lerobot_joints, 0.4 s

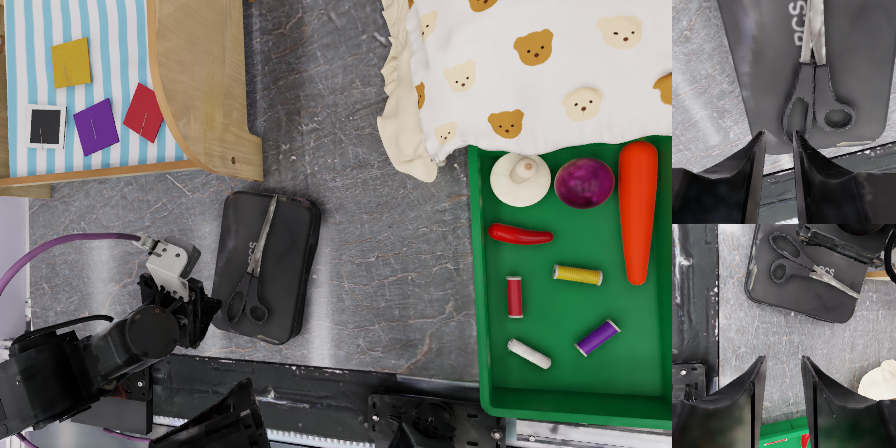R joints 66 54 68 -66 -2 -36, 99 -114 252, 21 59 -78, 93 12 34, 29. L joints -62 93 69 -49 -18 -43, 180 26 110, 39 -12 -91, -28 -96 0, 21. Camera 301 -349 675, -1 29 -96, 1 -96 -29
{"right_j1.pos": 66.0, "right_j2.pos": 53.8, "right_j3.pos": 68.2, "right_j4.pos": -66.0, "right_j5.pos": -2.1, "right_j6.pos": -36.0, "right_grip.pos": 34, "left_j1.pos": -62.2, "left_j2.pos": 92.8, "left_j3.pos": 69.3, "left_j4.pos": -49.1, "left_j5.pos": -17.6, "left_j6.pos": -42.9, "left_grip.pos": 25}

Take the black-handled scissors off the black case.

{"right_j1.pos": 66.6, "right_j2.pos": 53.5, "right_j3.pos": 69.8, "right_j4.pos": -67.0, "right_j5.pos": -0.9, "right_j6.pos": -36.3, "right_grip.pos": 33, "left_j1.pos": -62.5, "left_j2.pos": 93.2, "left_j3.pos": 69.0, "left_j4.pos": -49.3, "left_j5.pos": -17.8, "left_j6.pos": -43.4, "left_grip.pos": 25}
